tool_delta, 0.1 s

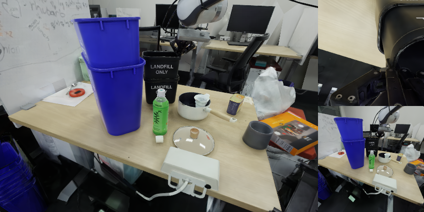R 107 207 816, -13 93 36, -99 -9 -12, 4. Camera 469, 1 53 85, 100 -3 0

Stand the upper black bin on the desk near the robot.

R479501470503499499496
